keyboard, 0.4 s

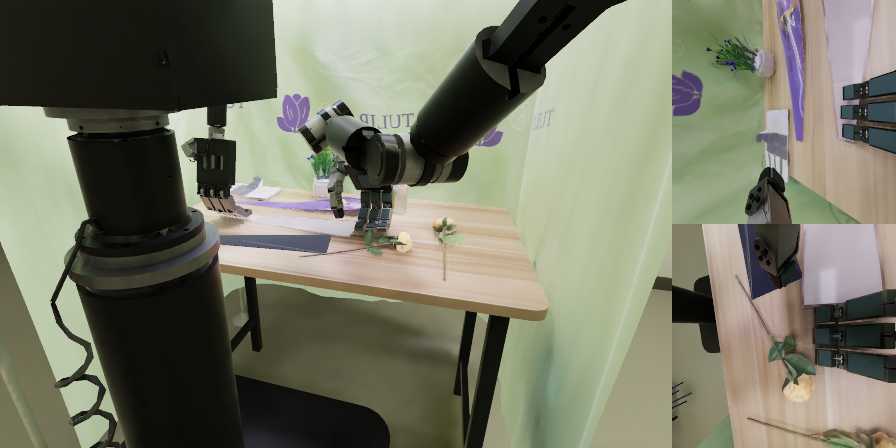R 37 356 893, -27 72 -64, -81 -53 -25, 58, tips -112 -58 136, -118 -124 137, -94 -143 137, -71 -163 129. L -337 291 1088, 19 26 95, 54 78 -32, 114, tips -112 41 144, -161 175 130, -135 196 130, -109 215 122. Camera 408, 0 38 92, 100 0 0

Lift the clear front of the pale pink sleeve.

R> a1 f2 w1 x1
